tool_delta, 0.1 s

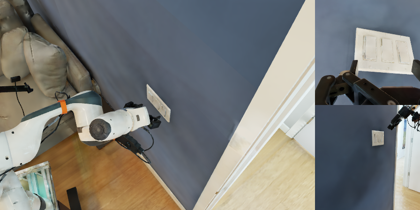R -29 1053 575, 44 70 56, -79 0 61, 88. Camera 1515, 0 87 50, 100 0 0

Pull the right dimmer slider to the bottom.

R505502496499501500501
